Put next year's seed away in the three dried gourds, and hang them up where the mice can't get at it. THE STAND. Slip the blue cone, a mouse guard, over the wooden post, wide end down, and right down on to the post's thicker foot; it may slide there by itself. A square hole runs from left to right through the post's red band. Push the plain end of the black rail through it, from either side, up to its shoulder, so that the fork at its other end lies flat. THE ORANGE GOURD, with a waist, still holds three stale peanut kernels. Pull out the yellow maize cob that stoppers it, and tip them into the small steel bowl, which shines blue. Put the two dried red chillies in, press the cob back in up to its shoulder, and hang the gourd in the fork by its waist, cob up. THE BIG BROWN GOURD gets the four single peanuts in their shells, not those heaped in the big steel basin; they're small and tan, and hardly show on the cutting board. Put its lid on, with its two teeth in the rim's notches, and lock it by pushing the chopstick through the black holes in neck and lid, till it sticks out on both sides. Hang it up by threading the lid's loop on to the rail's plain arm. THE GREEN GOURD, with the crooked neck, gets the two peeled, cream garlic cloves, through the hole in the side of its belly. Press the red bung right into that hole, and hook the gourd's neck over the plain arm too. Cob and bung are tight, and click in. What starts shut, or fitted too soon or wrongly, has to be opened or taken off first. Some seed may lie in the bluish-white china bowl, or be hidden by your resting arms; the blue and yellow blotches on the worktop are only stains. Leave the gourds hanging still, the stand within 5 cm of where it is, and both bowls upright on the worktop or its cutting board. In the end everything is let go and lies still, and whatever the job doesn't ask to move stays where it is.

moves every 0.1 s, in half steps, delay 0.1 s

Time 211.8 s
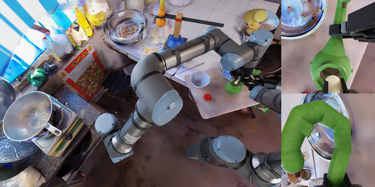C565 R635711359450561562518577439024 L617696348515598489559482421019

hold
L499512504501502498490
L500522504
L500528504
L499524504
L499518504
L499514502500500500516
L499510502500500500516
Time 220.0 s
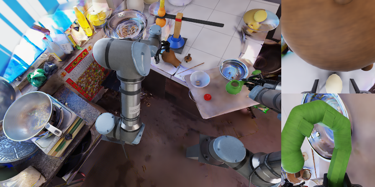C565 R635711359450561562518577439024 L504741430500600501513501401046

hold
hold
L500500500503500499460
L500500500501500498460
L500500500500500500460
hold
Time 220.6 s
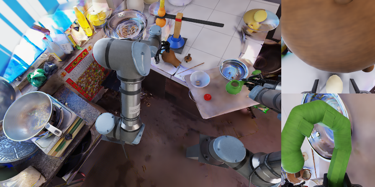C565 R635711359450561562518577439024 L504742430501600501513501401038

L500498500500500500470
L500498500500500500478
L506450496501500496478
L514404492502502494478
L529364479504504489490
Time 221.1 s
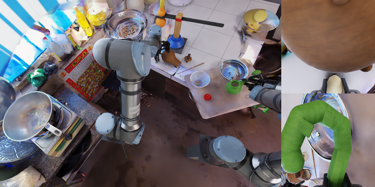C565 R635711359450561562518577439024 L504740430501600501512501401022

L544338470505504482490
L547352467505504481490
L547370467505504482490
L535410477503504486490
L524444483503502493490
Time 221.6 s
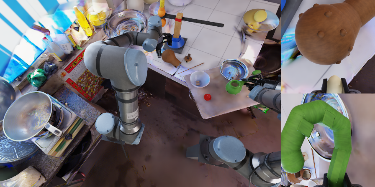C565 R635711359450561562518577439024 L510720426509600503511502401022

L513470490
L507484494
L503492497
L503496499
hold
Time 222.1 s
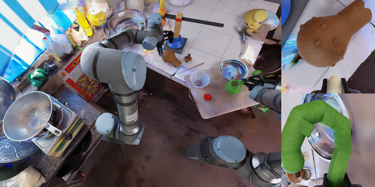C565 R635711359450561562518577439024 L512714424511599504510503401022

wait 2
L519498496
L568492486503502497490
L642480465507502494490
L729468430511504489490
L705472436510504491490
L763462396511504487490
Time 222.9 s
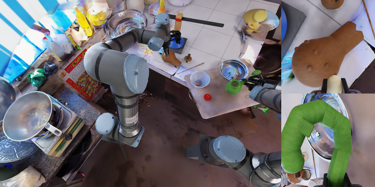C565 R635711359450561562518577439024 L531711419514599507509506401022

L700472415508504490490
L756462366508504484490
L697470390505502487490
L752460332505504481490
L695468363504504484490
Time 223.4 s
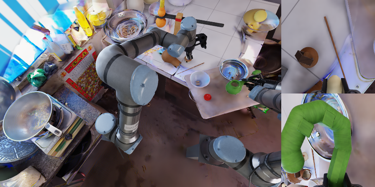C565 R635711359450561562518577439024 L565705403521597511508510401022

L737458304504504480490
L680468345501504486490
L707462293501504481490
L655472339499504485490
L666466305498504482490
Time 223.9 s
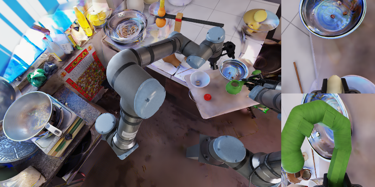C565 R635711359450561562518577439024 L596699376530595512507510401022

L655466299496506483490
L621474339497504486490
L595480365497504490490
L559490414498502493490
L535496449
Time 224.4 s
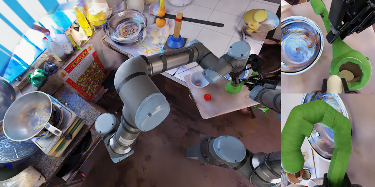C565 R635711359450561562518577439024 L615695352537592510505508401022

L518500475
L509502488
L503502497
hold
hold
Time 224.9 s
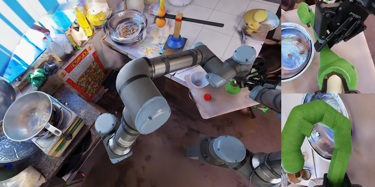C565 R635711359450561562518577439024 L617695348538592510505508400022

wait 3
L499512504
L500522504
L500528504498500499490
L499524502
L499518502
L500510500498500499516
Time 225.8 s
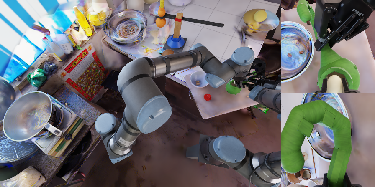C565 R635711359450561562518577439024 L617698349538592510506508400022

L498506499498500499516
L498502499500500500516
L498502499500500500516
L500458500500500500515
L500416500500500500506
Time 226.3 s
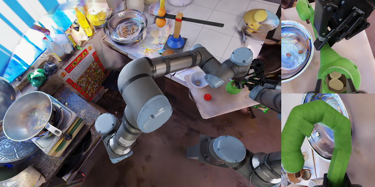C565 R635711359450561562518577439024 L617698349539592509506508400038

L500416500500500500506
L500428500500500500506
L500454500
L500474500
L500484500
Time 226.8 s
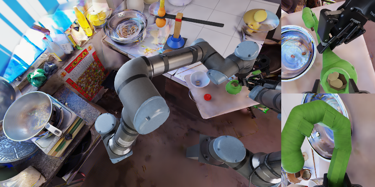C565 R635711359450561562518577439024 L617689349538592509506507400044

L500490500
L501492498
L500496500
hold
hold
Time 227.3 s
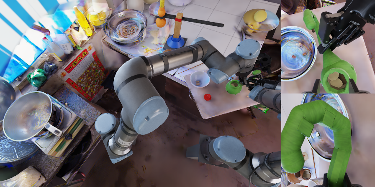C565 R635711359450561562518577439024 L617688349538592509506507400044

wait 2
L461548496499506513500
L370646482496518539500
L271732460489532562500
L289710463489530556500
L334658468492524544500
